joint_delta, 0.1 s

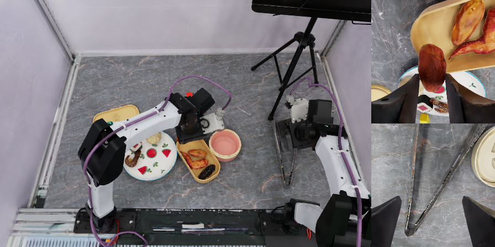R joints -9 66 46 -40 -7 -20, 254 -330 99, 50 5 -87, 22 -97 7, 84. L joints -47 109 87 -56 -2 31, 277 44 89, 18 -13 -98, -97 -21 -15, 33. Camera -169 7 969, 49 3 -87, 1 -100 -3

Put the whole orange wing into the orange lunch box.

L488515532494515583467
